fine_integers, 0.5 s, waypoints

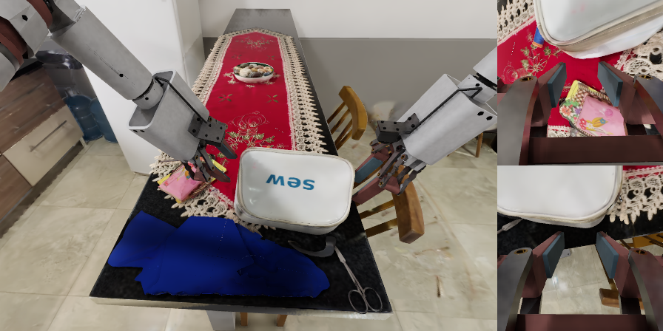R 388 -190 44, 9 35 -93, 97 -23 0, 41. L 430 42 51, 32 -39 -87, -87 24 -43, 40. Base. Head 0 43. Camera 112 1 345, 74 0 -68, 0 -100 0
38777,-19011,4398,-22605,-17896,-4297,4074,42981,4205,5147,-17404,24464,-8039,3970,0,0,0,0,7492

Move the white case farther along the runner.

38682,-17865,2959,-22587,-17956,-4236,3961,42491,3072,3534,-17348,24521,-7899,3926,-22,27,-1,0,7491
